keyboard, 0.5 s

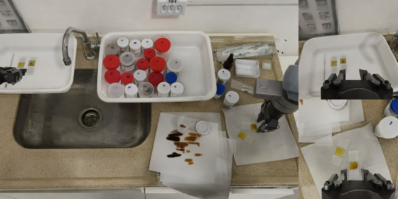R 349 817 298, 0 100 0, 20 0 98, 33. L -405 723 449, 7 75 66, 99 1 -12, 34. Camera 836, 0 90 43, 100 0 0

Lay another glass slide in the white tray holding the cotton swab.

R> d1 f6 x17 L> d42 r10 s44 k1 e7
